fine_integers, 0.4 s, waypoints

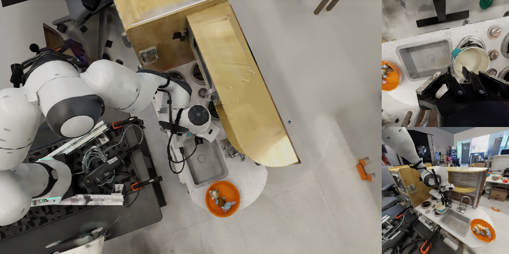R 586 35 190, 0 0 -100, 11 99 0, 38. Camera 511 -135 1370, 5 16 -99, 96 -30 0
58624,3494,18988,-1731,-31360,-60,3785

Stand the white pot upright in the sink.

58944,3542,12888,-1714,-31356,-39,3801
